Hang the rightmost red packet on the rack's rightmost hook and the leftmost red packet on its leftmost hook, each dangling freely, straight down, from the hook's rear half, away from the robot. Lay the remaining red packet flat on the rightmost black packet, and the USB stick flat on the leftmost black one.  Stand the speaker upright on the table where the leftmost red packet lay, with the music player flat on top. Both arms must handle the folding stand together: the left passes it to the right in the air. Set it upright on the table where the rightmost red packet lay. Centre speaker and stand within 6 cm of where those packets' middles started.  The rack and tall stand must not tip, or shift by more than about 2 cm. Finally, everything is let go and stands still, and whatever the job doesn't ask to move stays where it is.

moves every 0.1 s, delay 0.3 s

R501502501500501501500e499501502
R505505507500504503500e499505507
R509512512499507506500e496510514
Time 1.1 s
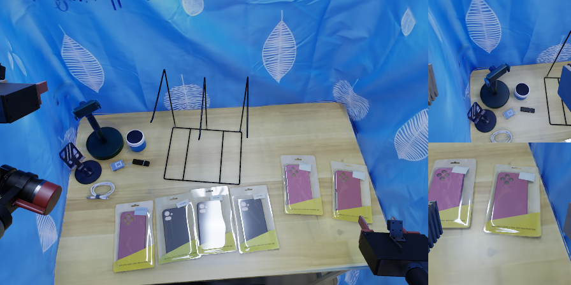C559 R601703314504562579600499496070e609684191 L408628358503561579600500496071e402649314

R513518518498511509500e494514521
R514523523497514512500e492517528
R512526527497516514500e489518533
R510530532497518517500e487519538
R506532536496519518500e486518544
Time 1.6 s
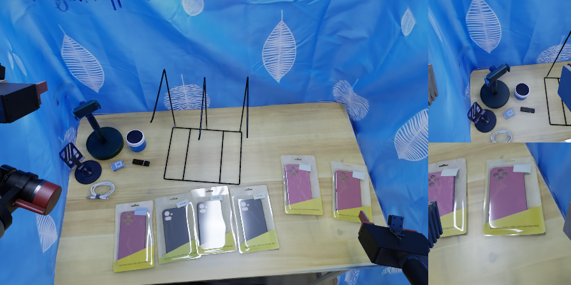C559 R605710319507564576598511482070e607687196 L408628358503561579600500496071e402649314

R501533539495520519500e485516549
R495532540495520520500e484512551
R488528542495519520500e483509554
R481526545494519519500e482505558
R475521545493518518500e482500560
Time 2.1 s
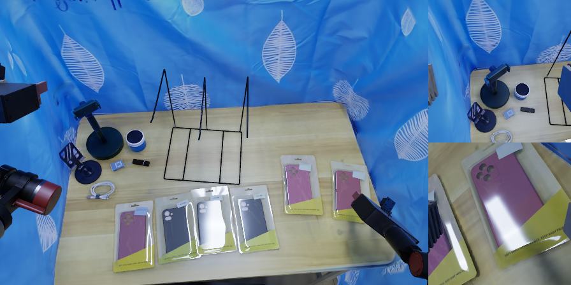C559 R609729336509573568576539447070e600696218 L408628358503561579600500496071e402649314

R470515544493517516500e482495559
R467509543493516515500e482490557
R467503539493514512500e483487553
R468499536493513510500e484483550
R469495532494512508500e485481545
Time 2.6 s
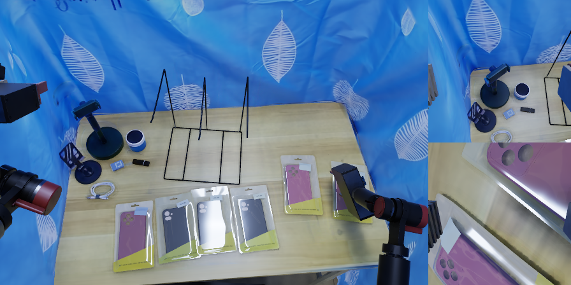C559 R596742358503583555535551421070e591697248 L408628358503561579600500496071e402649314

R473492527495511506500e487481539
R475490524495509505500e488480535
R481489519496508503500e491482528
R486489515497507502500e493485522
R491492511498504501500e495488515
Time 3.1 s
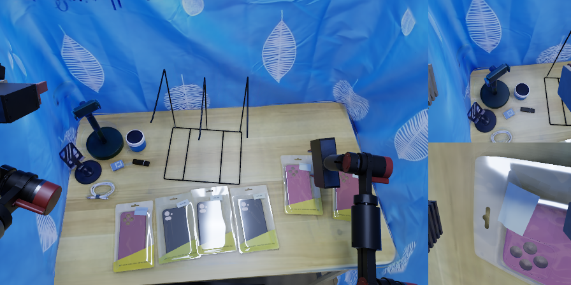C559 R579742375500590544507544411070e583689271 L408628358503561579600500496071e402649314

R497494507e497494508
R500496504e500497503
R502498502
R503499502
R503499502
